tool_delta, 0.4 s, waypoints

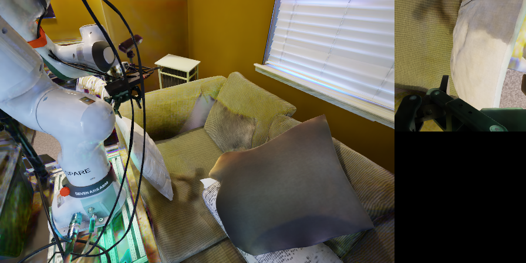R -287 431 721, 16 98 7, -78 17 -60, 88. Camera 919, 0 59 81, 100 0 0

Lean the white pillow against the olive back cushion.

R478536553506500504500
